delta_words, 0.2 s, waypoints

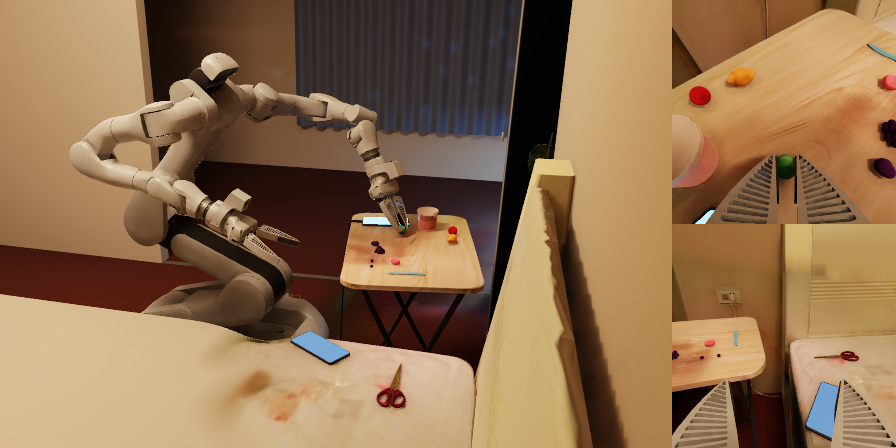R -136 669 1619, 88 36 -32, -34 -1 -94, 119. L 212 727 1964, 37 83 -41, -73 -1 -68, 20. Camera 880, 0 34 94, 100 0 0

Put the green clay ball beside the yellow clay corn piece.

L right 17 up 29 near 16 tipright 1 close 7
